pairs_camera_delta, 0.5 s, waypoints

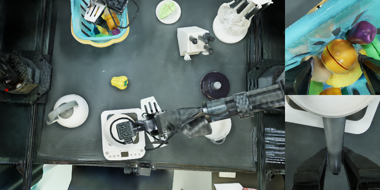R 31 92 643, -11 13 98, -27 -96 10, 14. L -118 -288 689, 28 20 94, -43 90 -7, 70. Camera 706, 0 -10 -99

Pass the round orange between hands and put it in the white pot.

R: position x=+0 y=+0 z=+0 rotation rx=+0.1 ry=+0.1 rz=-0.1 grip=-14 | L: position x=-2 y=+9 z=+15 rotation rx=-0.9 ry=-1.0 rz=+0.2 grip=+1
